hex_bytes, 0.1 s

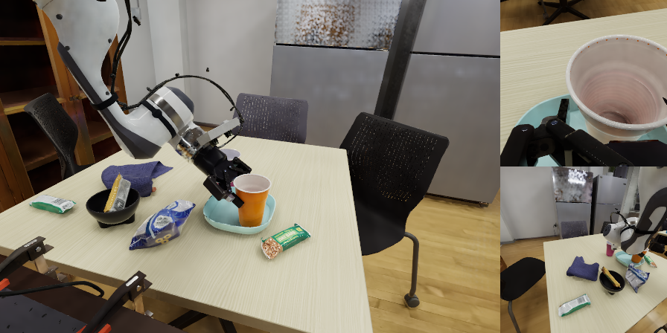R 15 357 570, 76 54 -36, -44 1 -90, 87. Camera 436, 2 43 90, 100 -4 0

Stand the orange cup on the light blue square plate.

82D7F373C8118027F300C
